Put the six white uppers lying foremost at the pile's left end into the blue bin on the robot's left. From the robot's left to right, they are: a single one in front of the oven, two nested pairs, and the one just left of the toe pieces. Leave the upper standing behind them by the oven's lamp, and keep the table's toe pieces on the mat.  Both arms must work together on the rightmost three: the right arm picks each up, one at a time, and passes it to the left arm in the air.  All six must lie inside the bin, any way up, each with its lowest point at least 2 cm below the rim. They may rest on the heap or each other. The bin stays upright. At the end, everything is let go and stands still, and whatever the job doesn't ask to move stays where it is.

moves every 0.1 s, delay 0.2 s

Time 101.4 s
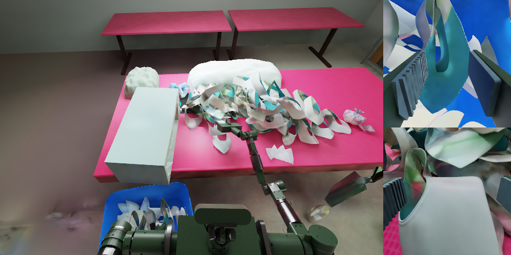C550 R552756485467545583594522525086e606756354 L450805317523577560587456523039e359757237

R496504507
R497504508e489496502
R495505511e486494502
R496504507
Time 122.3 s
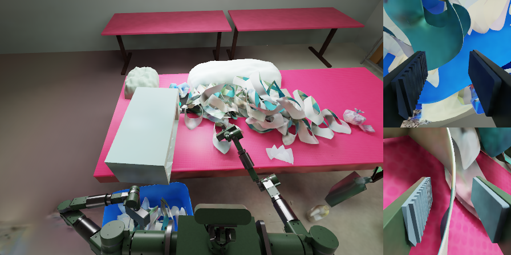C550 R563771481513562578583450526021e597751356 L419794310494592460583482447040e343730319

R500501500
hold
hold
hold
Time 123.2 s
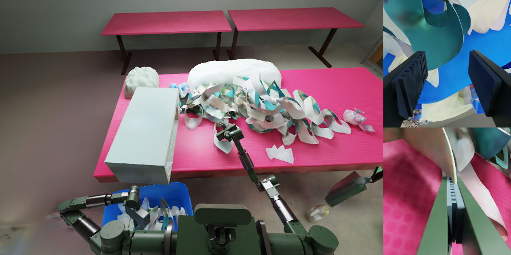C550 R562765476512562578582450526001e596752355 L419794310494592460583482447040e343730319

R501474481e490506494
R500478482
R499481484
R500490492
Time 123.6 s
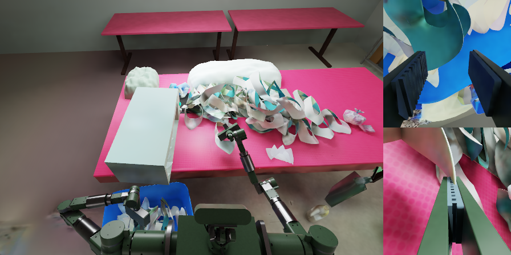C550 R563755468512562578583450526001e595754354 L419794310494592460583482447040e343730319

R500498499
hold
hold
hold
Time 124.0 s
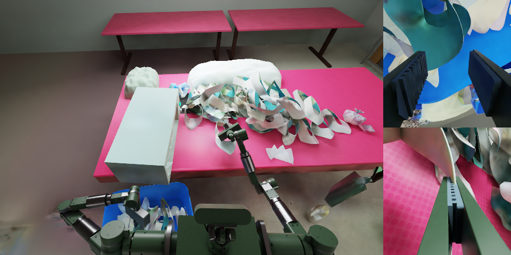C550 R563752466512562578583450526000e595755353 L419794310494592460583482447040e343730319

R499500498501500502500e501503498
R497503494503501506500e505510494
R493507489504501512500e511519488
R489510482505501518500e516527481
R487510473506501523500e520533474
R483510463506500526500e523538466
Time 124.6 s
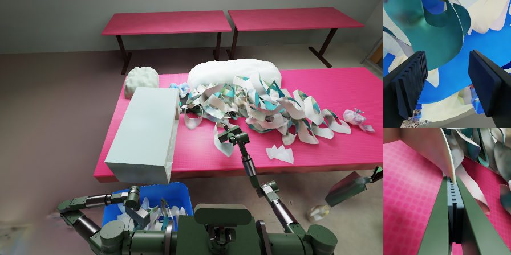C550 R559754461503558581591464522000e599762348 L419794310494592460583482447040e343730319

R481508453506499528500e526539460
R479506443504497530500e528538455
R478503434502496531500e529535451
R476498426500495531500e528531449
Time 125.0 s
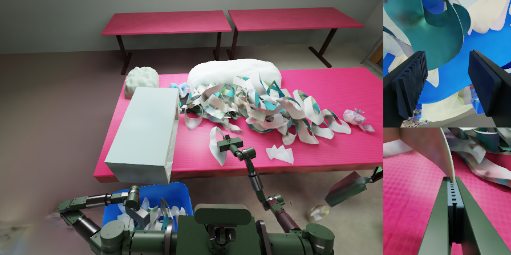C550 R549755438475544587597510523000e610778329 L419794310494592460583482447040e343730319

R477495423498493529500e526526450
R479492423496492526500e524521452
R482491427495492523500e521515457
R486491438495494519500e518511463
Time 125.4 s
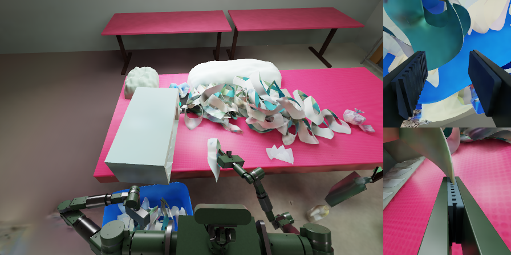C550 R540752409453531583583546530000e619788312 L419794310494592460583482447040e343730319

R490493453496495513500e513507473
R494496471498497507500e508504484
R499499490499499503500e503501493
hold
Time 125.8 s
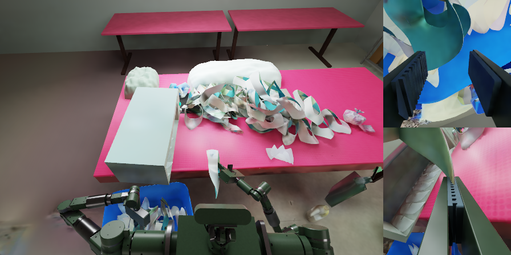C550 R535749389441523577569564533000e625792300 L419794310494592460583482447040e343730319

hold
hold
hold
L504501503501499499500e501501501
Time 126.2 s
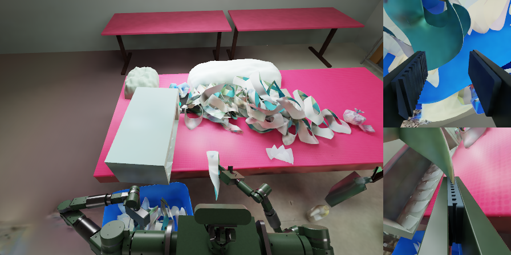C550 R535749388440523577568565533000e625792299 L419794310494592460583482447040e343731320

L514504511505496497500e504505503
L527507521509493495500e508510507
L540508530512490492500e512515510
L553506538514486489500e515520511
L565500544516483485500e519524512
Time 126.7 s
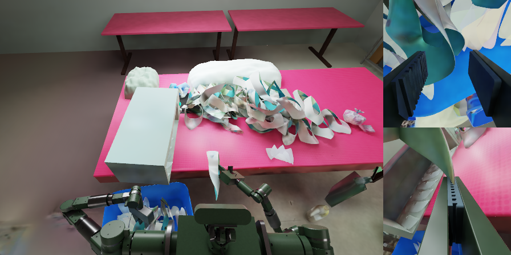C550 R535749388440523577568565533000e625792299 L430797319505596472587482454040e346735322

L574491547516482480500e521526510
L580480548515481476500e524529509
L582468547513480473500e527531508
L582455543511481470500e529532506
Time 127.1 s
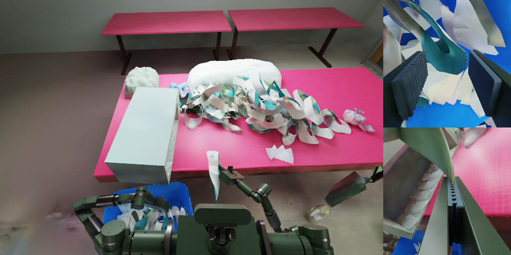C550 R535749388440523577568565533000e625792299 L462793339538593500590464474040e355746326

L576443538509483468500e530532503
L568434532507485466500e530531500
L557429527505486466500e530529498
L544429520504489469500e529526497
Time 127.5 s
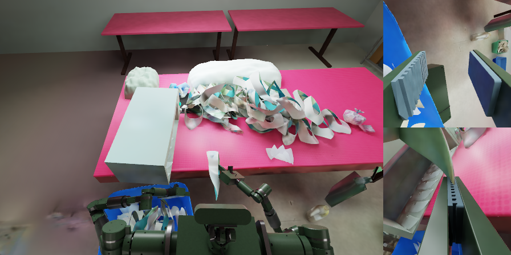C550 R535749388440523577568565533000e625792299 L495769356573563526567427490040e367758327

L533432515503492471500e527524496
L524439510502494474500e524520495
L514450506501495480500e520516496
L508463503501497485500e515511497
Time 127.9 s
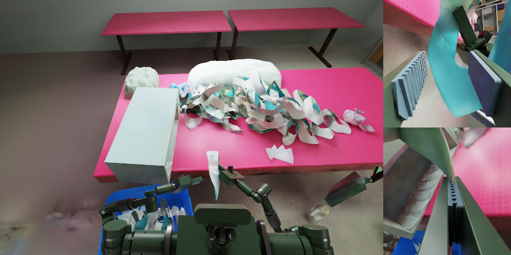C550 R535749388440523577568565533000e625792299 L510739363588525540530405495040e378768325

L504478502501498491500e509507498
L501493501e504503500
L500499500
hold
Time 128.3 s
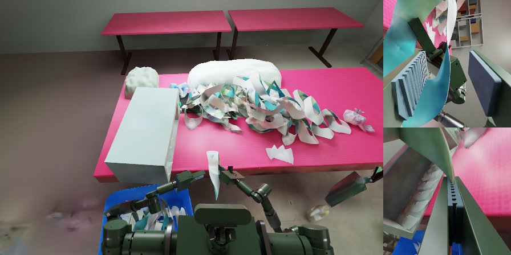C550 R535749388440523577568565533000e625792299 L513728364589512543516401495040e383772324

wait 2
L513502508e511500509
L536506523502501501500e533502524
L540505523503501502500e537502525
L520502511e519500512
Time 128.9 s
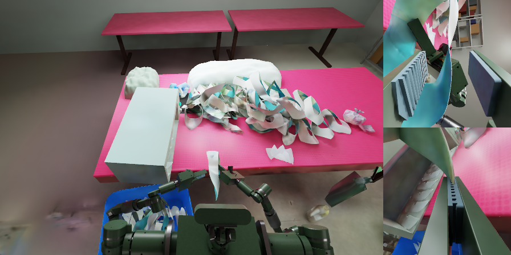C550 R535749388440523577568565533000e625792299 L519731369589513543517402494040e387773327

L505499501
hold
hold
hold
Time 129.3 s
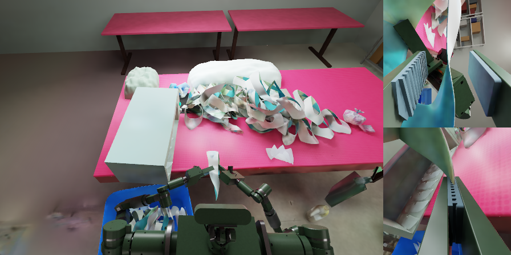C550 R535749388440523577568565533000e625792299 L525731371589513543517402493040e394773331

L500500500500500500460
L500500500500500500460
L500500500500500500477
L500500500500500500495
hold
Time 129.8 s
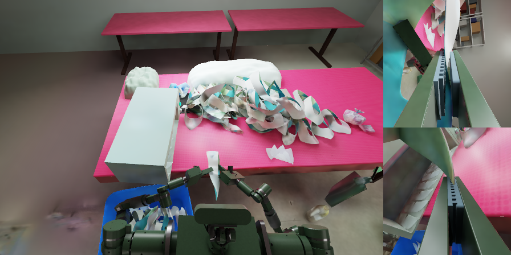C550 R535749388440523577568565534000e625792299 L525731371589513543517402493004e394773331

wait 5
R499500500500500500536
R500500500500500500536
R500500500500500500522
hold
hold
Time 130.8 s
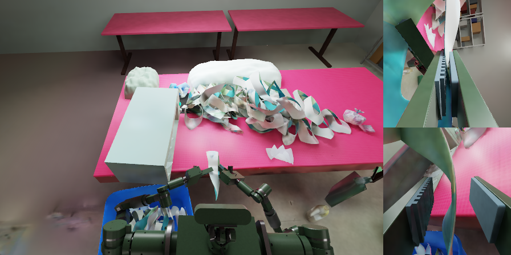C550 R535749388440523577568565534037e626792299 L525731371589513543518402493004e394773331

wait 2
R512490496
R524479492
R524479493
R520483495
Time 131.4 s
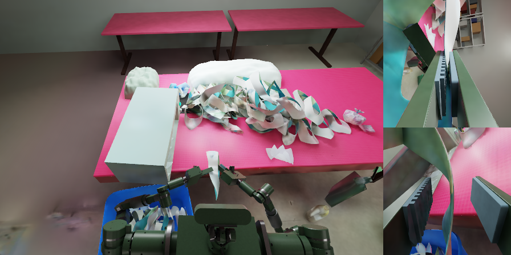C550 R541744386440523577568565533037e628791301 L525731371589513543518402493004e394773331

R510491498
R502498500
hold
hold
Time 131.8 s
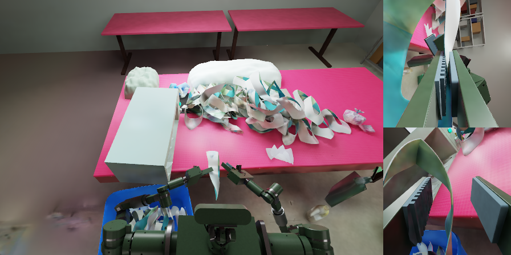C550 R545740385440522577568565534037e631790303 L525731371589513543518402493004e394773331

L497503500e497501496
L490513500501498502496e492506486
L482525498501494504496e487512473
L474536495500492505496e481515459
L466545490501491507496e475516445
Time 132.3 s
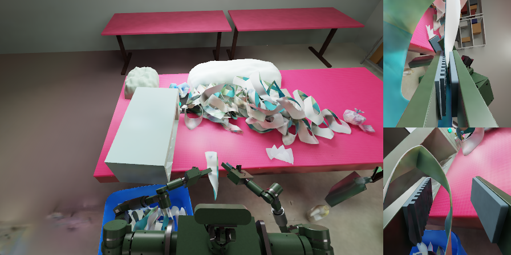C550 R545740385440522577568565534037e631790303 L519737371586515548521403492004e389776321

L460550483501491509496e471513435
L456553475501491511496e468507427
L454551467501491513496e467498423
L453546459500493514496e466489422
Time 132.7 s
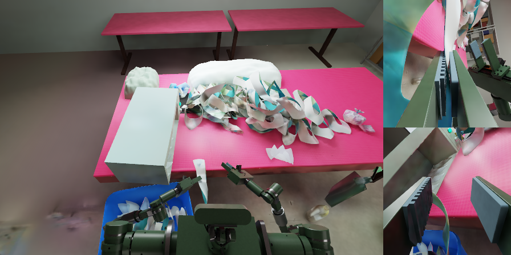C550 R545740385440522577568565534037e631790303 L504755365577523559534406493004e379779299

L454540453500495515496e466480423
L457531451501496515496e468471428
L461523450501498515496e470465435
L466515452500500514496e473461445
